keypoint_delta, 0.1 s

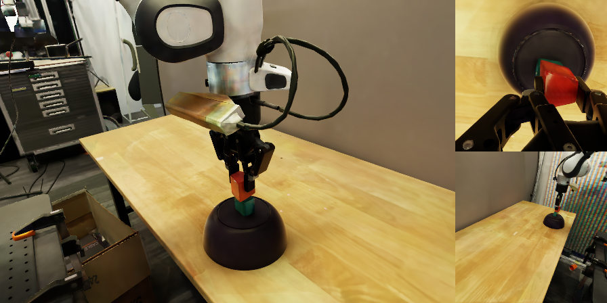R 9 276 455, 1 100 0, -67 0 74, 32. Camera 409, -3 43 90, 100 6 0

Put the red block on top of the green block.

R500500499518500481482500521
